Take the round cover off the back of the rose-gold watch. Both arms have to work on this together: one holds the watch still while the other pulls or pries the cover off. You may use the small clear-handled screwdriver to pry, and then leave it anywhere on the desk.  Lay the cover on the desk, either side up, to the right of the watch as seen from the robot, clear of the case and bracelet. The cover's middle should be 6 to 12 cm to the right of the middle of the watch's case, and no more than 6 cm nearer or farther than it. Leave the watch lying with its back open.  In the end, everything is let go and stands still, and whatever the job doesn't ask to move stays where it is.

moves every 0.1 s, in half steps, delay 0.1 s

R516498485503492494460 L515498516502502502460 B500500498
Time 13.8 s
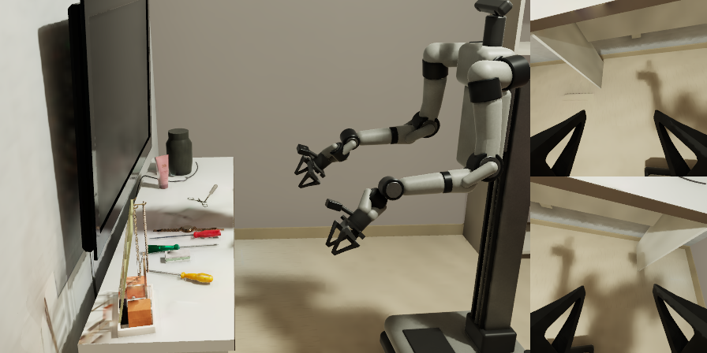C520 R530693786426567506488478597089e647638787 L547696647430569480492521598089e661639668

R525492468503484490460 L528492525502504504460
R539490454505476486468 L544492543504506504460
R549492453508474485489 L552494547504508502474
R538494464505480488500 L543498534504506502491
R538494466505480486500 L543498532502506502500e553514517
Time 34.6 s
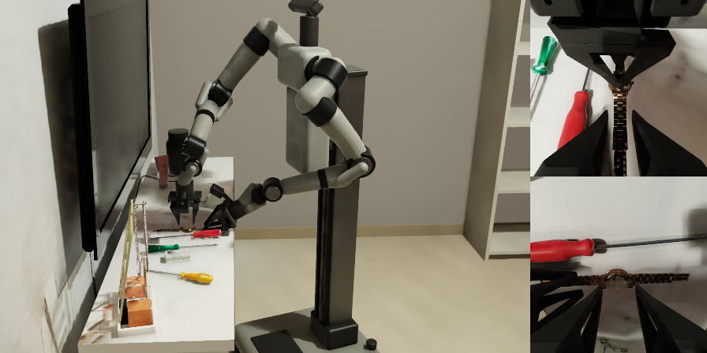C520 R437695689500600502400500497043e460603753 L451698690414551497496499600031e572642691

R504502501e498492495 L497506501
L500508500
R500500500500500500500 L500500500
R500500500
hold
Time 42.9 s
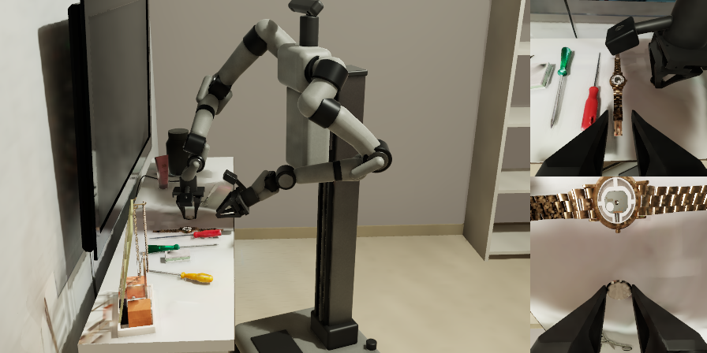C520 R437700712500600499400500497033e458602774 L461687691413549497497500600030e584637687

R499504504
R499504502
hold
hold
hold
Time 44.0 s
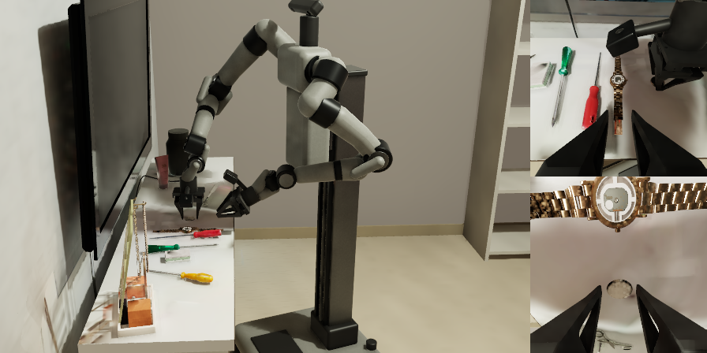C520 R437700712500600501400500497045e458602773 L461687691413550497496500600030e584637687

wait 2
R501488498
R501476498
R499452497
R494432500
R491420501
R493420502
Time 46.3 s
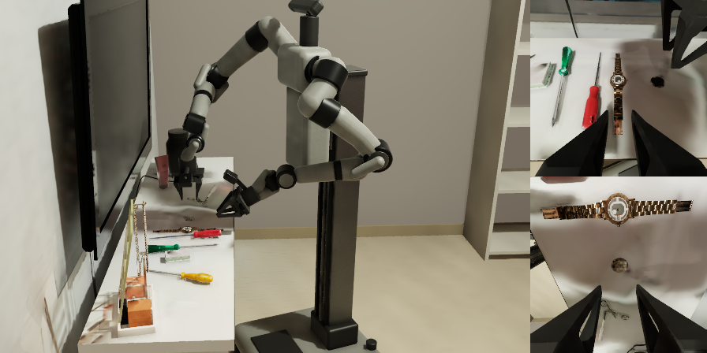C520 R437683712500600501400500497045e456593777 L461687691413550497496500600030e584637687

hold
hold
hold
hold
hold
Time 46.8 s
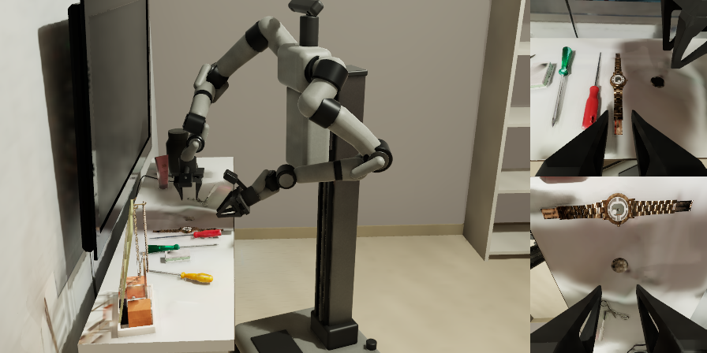C520 R437683712500600501400500497045e456593777 L461687691413550497496500600030e584637687

done
